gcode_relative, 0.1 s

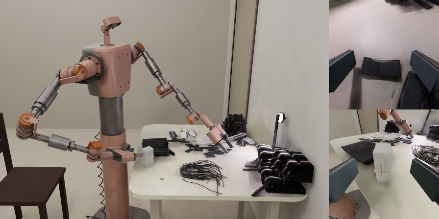R 321 -306 108, 41 88 -26, 91 -42 2, 72. L 773 91 21, 72 -17 -67, -23 -97 0, 77. Camera 990 -1676 917, -32 88 -34, 94 34 0

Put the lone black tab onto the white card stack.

T1 G91 G1 X0.0 Y0.0 Z0.0 A0.0 B0.0 C0.0 S71.1
T2 G91 G1 X0.0 Y0.1 Z-0.7 A0.0 B0.0 C0.0 S78.0
